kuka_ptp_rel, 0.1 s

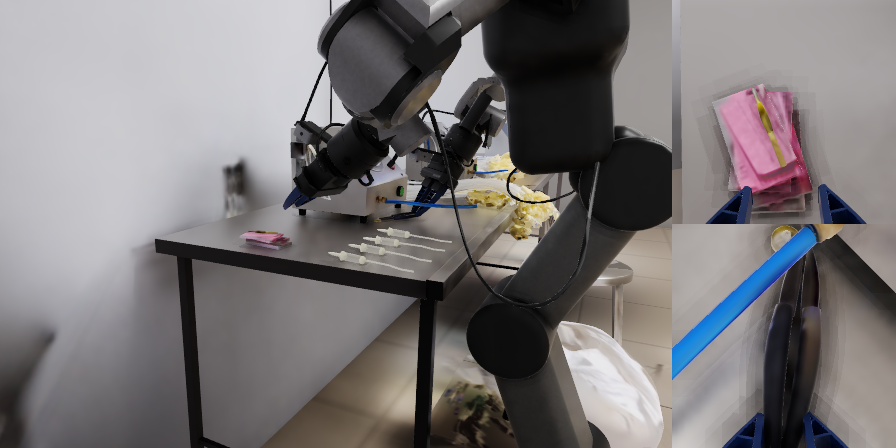R joints -36 -85 82 -120 -11 17 -44, 292 -235 19, 41 40 -82, 75 -66 6, 18. L joints -33 55 -66 -125 -9 69 9, 413 146 87, 78 -11 -62, -14 -99 0, 30. Camera -117 952 265, 47 -86 -22, -88 -48 0

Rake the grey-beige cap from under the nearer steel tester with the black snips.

R: PTP_REL {A1 -0.31, A2 -0.03, A3 0.44, A4 -0.14, A5 -0.80, A6 -0.52, A7 -0.03}
R: GRIP(0.0)
L: GRIP(31.2)
